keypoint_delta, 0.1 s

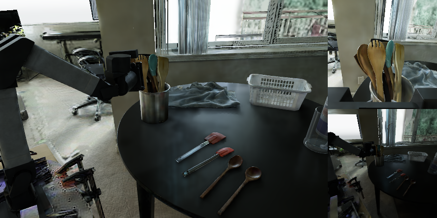R -107 301 814, 16 7 99, 98 -9 -15, 33. Camera 518, -1 46 89, 100 2 0

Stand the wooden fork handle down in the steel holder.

R498492493504496499495495500
